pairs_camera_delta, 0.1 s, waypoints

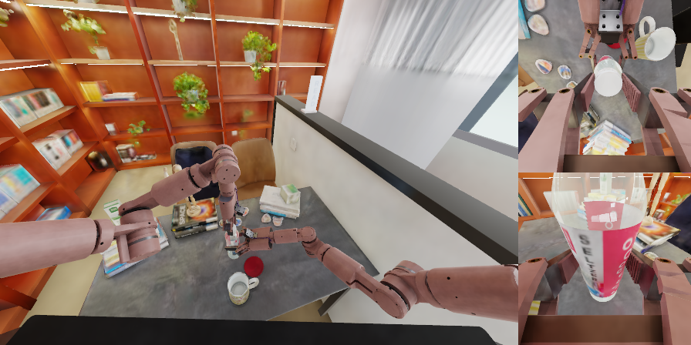R -124 296 709, -90 23 36, 16 -59 79, 54. L -106 214 645, -3 80 60, -13 59 -79, 38. Base. Camera 789, 3 -80 -61

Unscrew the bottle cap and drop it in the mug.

R: rotation rx=-0.1 ry=+0.1 rz=+0.1 grip=-40 | L: position x=+1 y=-1 z=-2 rotation rx=+0.6 ry=-15.9 rz=-12.1 grip=-38 | base forward=+0 left=+0 turn_left=+0.0
